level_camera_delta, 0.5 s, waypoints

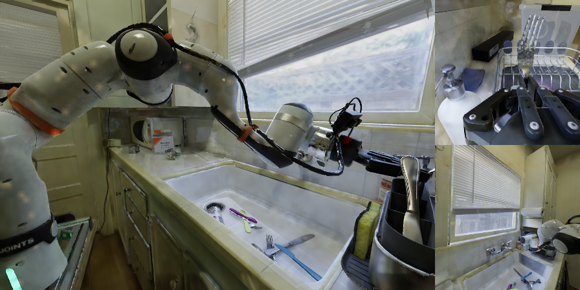R 432 134 361, 67 23 -70, -72 1 -69, 9. Camera 494, 0 18 98, 100 0 0

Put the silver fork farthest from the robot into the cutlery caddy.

R500500500500500500517
